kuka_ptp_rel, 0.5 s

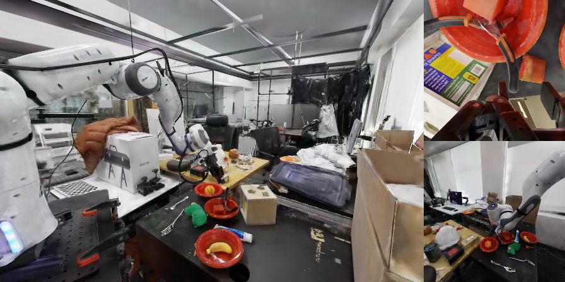R joints 19 64 -6 -77 -40 142 54, 727 127 140, 23 -40 -89, 16 91 -38, 40. Camera 179 -564 558, 56 80 -20, 82 -57 0

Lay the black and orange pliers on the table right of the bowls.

PTP_REL {A1 -1.47, A2 5.38, A3 0.16, A4 5.75, A5 0.28, A6 -0.47, A7 -0.95}
